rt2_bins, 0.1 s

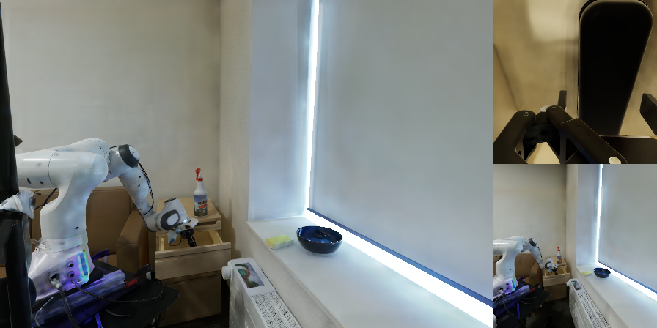R 664 19 -147, 29 -29 -91, 70 71 0, 75. Camera -390 -822 528, 88 45 -12, 45 -89 2

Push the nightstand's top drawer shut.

0 125 128 139 132 130 132 41
